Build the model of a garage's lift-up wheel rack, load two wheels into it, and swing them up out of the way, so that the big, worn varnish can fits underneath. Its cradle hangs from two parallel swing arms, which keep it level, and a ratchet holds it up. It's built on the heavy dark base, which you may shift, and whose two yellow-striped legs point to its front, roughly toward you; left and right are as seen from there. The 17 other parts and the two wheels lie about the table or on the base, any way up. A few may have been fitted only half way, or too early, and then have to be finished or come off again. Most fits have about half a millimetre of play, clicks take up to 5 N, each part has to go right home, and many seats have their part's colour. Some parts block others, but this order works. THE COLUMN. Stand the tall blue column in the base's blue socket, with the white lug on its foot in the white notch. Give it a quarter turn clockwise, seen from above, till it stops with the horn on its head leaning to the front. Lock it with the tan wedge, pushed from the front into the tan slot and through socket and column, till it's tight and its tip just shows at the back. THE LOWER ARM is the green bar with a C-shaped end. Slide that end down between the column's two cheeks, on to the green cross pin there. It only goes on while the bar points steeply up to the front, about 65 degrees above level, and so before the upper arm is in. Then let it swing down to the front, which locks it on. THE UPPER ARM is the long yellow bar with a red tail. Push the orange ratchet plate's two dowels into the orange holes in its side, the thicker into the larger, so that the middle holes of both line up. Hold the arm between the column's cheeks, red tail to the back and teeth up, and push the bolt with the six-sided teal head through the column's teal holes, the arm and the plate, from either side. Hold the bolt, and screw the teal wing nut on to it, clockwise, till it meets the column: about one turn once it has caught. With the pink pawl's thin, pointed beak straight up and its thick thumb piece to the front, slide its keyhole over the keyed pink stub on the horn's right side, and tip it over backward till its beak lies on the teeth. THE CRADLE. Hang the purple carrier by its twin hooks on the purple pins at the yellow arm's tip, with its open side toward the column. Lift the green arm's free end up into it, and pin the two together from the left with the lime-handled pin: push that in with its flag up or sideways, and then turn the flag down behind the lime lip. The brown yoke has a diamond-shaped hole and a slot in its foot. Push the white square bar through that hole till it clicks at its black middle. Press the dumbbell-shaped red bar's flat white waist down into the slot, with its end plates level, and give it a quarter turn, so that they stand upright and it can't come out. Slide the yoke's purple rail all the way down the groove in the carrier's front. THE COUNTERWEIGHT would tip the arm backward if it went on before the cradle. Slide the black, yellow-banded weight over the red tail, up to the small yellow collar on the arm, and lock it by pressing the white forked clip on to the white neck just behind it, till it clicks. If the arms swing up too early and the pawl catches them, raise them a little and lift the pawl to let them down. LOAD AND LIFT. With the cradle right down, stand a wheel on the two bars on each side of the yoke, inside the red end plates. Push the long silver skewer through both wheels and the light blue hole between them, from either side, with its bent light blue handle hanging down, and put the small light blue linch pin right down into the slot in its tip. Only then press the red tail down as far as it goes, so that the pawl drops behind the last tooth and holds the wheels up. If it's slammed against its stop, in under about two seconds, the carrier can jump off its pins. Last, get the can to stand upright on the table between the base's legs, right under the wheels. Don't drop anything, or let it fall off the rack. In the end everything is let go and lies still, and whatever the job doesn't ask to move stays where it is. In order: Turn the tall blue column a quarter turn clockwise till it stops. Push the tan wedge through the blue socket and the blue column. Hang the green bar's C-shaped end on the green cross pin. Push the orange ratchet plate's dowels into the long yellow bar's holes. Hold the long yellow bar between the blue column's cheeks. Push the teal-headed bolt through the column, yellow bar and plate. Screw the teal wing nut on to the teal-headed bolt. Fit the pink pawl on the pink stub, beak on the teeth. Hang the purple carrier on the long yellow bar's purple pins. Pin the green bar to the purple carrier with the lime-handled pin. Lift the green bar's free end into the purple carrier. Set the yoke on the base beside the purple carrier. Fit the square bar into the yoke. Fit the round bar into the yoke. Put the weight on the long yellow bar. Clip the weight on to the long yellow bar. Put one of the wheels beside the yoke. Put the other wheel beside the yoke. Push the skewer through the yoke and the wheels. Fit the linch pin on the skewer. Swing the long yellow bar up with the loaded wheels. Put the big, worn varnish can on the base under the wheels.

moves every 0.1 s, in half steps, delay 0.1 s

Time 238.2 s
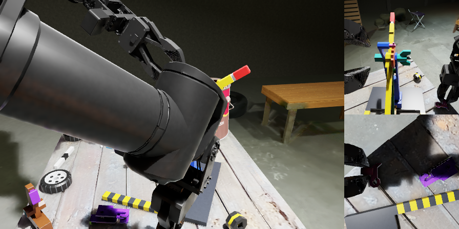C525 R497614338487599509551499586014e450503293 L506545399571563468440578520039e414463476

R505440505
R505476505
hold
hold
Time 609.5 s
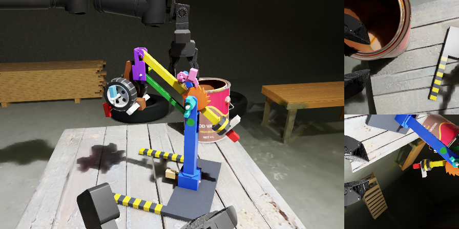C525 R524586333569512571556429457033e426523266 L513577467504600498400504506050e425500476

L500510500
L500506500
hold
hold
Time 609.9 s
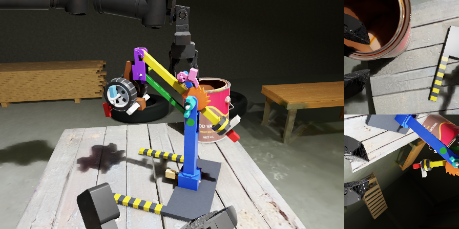C525 R524586333569512571556429457033e426523266 L513578467504600498400504506050e425501475

hold
L500502500500500500460
L500500500500500500460
L500500500500500500460
L500500500500500500476
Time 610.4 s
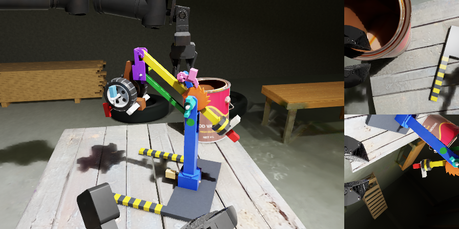C525 R524586333569512571556429457033e426523266 L513578467504600498400504506020e425501475

L500500500500500502487
L500500500500500502487
L500500500500500500487
L498464500
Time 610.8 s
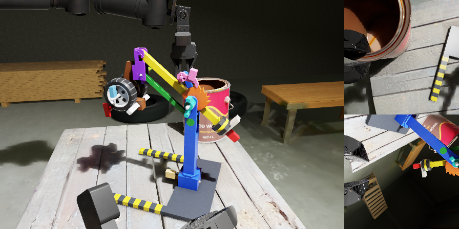C525 R524586333569512571556429457033e426523266 L513578467504600498400504506015e425501475

L500428500
L508436502
L514464501
L506488501
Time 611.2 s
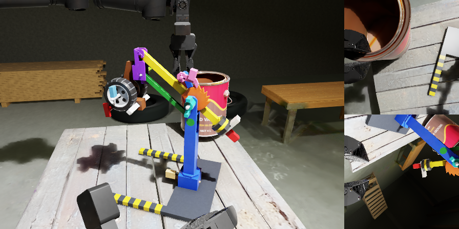C525 R524586333569512571556429457033e426523266 L512571467503600499400503506015e424498476

L506492501
L506490501
L506490501
L506492499
L506492499
L504494499
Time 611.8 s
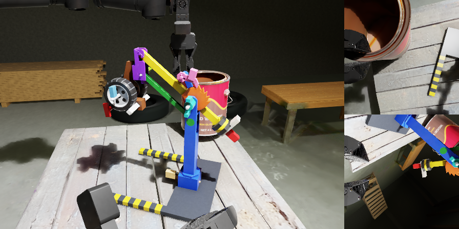C525 R524586333569512571556429457033e426523266 L512570467503600499400503506015e424497476

L502496498
hold
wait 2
L498500500e500500500
L494500499e497500505
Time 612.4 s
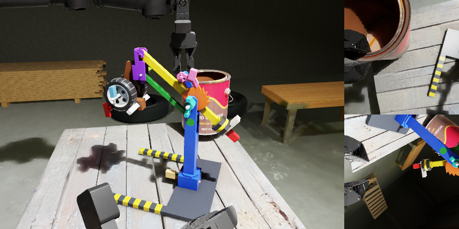C525 R524586333569512571556429457033e426523266 L513570467503600498400504506015e424497476

L486500499502500502490e491498512
L475500501502502502490e485496521
L465500499e477494530
L455502499502504502490e472494535
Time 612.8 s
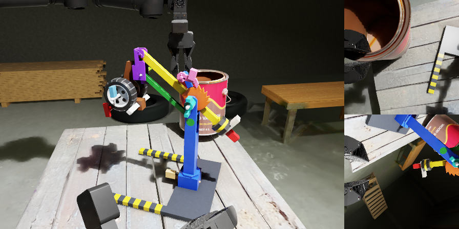C525 R524586333569512571556429457033e426523266 L510569466503600499400503507015e422497479

L447502497503504505490e467496538
L440502493503506505490e465496540
L431502489501506504490e458494542
L423502488502506502490e454494545
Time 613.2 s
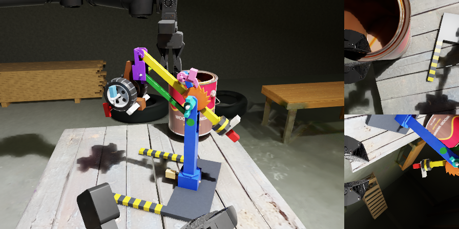C525 R524586333569512571556429457033e426523266 L499569465501600500401501511015e416496486

L415502488503506505490e450496545
L407502485503508505490e446498542
L402500481502508502490e442498541
L398500479500508502490e438498540
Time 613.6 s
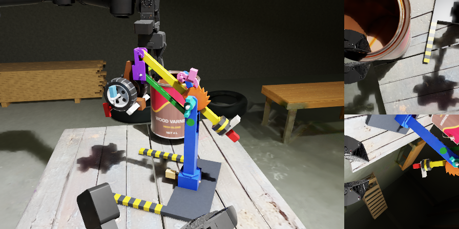C525 R524586333569512571556429457033e426523266 L483569461499600502401499515015e406495495

L396500478500506502490e439500536
L394500478500506502490e440502532
L393500475500508502490e441502528
L397500476500508502490e444502525
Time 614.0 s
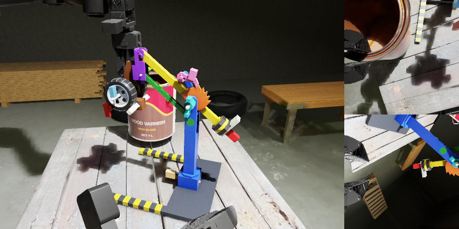C525 R524586333569512571556429457033e426523266 L463568457499600501402499519015e394495502

L403498477500506502490e449504520
L408498479e452506516
L419498479500504502490e456506513
L430498481498506500490e461504512
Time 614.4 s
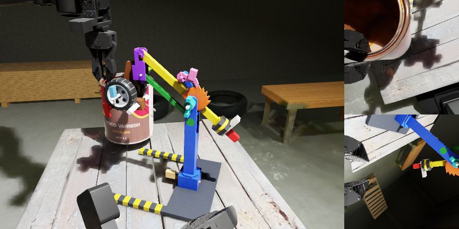C525 R524586333569512571556429457033e426523266 L447567452499600501403498523015e385495506

L444498484e465504509
L457500489e476504505
L473502494e487502503
L486502499e491502502
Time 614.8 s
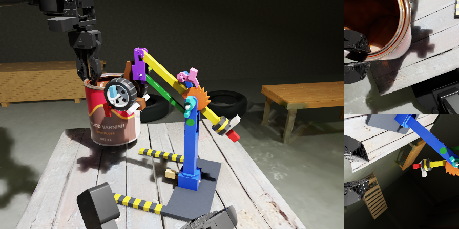C525 R524586333569512571556429457033e426523266 L435567449499600500403499525015e379496507

L494502501
L496504501
L496504501
L496504501
L496504501
L496502501
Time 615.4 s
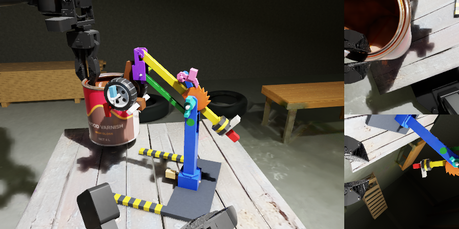C525 R524586333569512571556429457033e426523266 L435567449499600500403499525015e378496507

hold
hold
L494500491500502500490
L488500479
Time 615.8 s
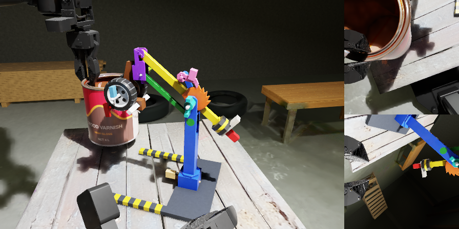C525 R524586333569512571556429457033e426523266 L434567449499600500403499525015e379496507

L486500470
L488500469500504500490
L488500471
L492500480
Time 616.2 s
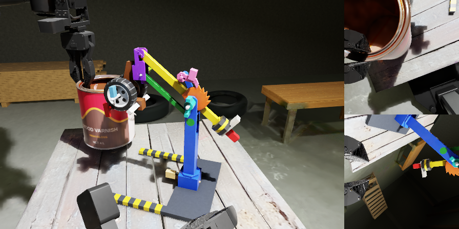C525 R524586333569512571556429457033e426523266 L431567444498600500403498526015e382495506

L496502479500504500490
L497506475
L496508471
L496510471500504500490
